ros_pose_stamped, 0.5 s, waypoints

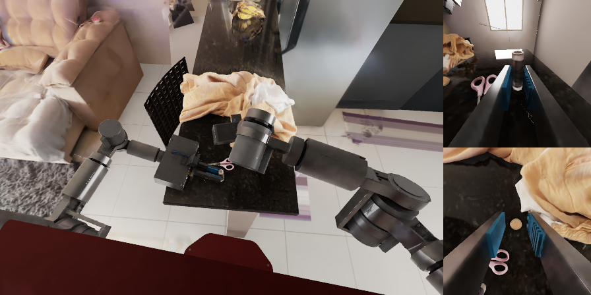R 435 44 50, 44 18 -88, 34 -94 -1, 29. L 309 74 29, -7 -98 -21, -100 7 -1, 15. Base. Head 10 59. Camera 60 16 600, 51 9 -85, 18 -98 0
right_pose: {position: {x: 0.4355, y: 0.0444, z: 0.0495}, orientation: {x: -0.954, y: -0.168, z: -0.241, w: 0.049}}
right_gripper: {position: 0.0290}
left_pose: {position: {x: 0.3086, y: 0.0738, z: 0.0294}, orientation: {x: 0.527, y: -0.570, z: 0.431, w: 0.460}}
left_gripper: {position: 0.0145}
base: {forward: 0.0000, left: 0.0000, turn_left: 0.000}
head: {pan: 0.176, tilt: 1.032}

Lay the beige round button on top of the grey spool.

right_pose: {position: {x: 0.4368, y: 0.0468, z: 0.0309}, orientation: {x: -0.953, y: -0.180, z: -0.240, w: 0.042}}
right_gripper: {position: 0.0296}
left_pose: {position: {x: 0.3079, y: 0.0742, z: 0.0294}, orientation: {x: 0.527, y: -0.571, z: 0.430, w: 0.459}}
left_gripper: {position: 0.0088}
head: {pan: 0.176, tilt: 1.029}
